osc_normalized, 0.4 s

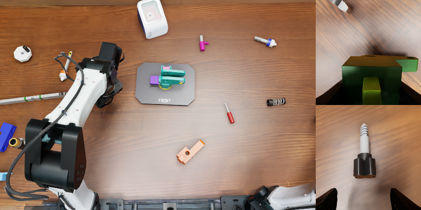R 297 -545 62, 54 -27 -80, -44 -90 0, 57. L 358 214 69, 12 20 -97, 70 -71 -6, 46. Camera 49 44 896, 31 -1 -95, -2 -100 0

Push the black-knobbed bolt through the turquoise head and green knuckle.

[0.000, 0.000, 0.000, 0.000, 0.000, 0.000, -0.17, 0.166, -0.314, 0.290, 0.004, 0.000, -0.333, 1.00]
